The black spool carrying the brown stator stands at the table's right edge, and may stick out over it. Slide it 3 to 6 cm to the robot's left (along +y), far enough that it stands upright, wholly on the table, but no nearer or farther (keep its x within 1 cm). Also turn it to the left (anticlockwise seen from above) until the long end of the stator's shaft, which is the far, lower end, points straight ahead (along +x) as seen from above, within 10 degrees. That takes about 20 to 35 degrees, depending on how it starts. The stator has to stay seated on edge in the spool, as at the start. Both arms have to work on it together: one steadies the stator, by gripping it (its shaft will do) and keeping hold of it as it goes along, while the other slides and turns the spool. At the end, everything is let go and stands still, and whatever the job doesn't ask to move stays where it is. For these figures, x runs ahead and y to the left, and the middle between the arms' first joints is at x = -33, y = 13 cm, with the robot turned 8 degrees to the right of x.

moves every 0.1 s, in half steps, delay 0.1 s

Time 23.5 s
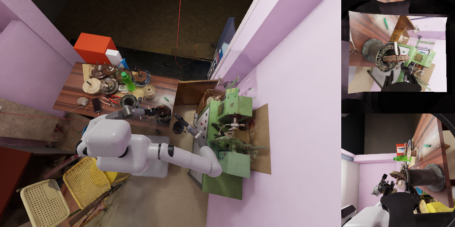C572 R508757331427499568499600501040e559699233 L473746333570567524558426535043e356737304

hold
hold
hold
hold
hold
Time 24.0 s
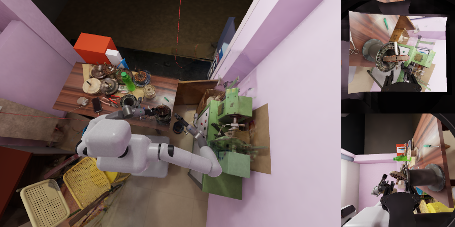C572 R508757331427499568499600501040e559699232 L473746333570567524558426535043e356737304

hold
hold
hold
hold
hold
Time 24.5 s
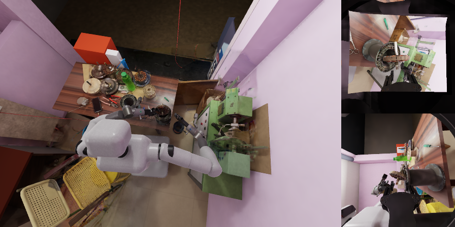C572 R508757331427499568499600501040e559699232 L473746333570567524558426535043e356737304

done
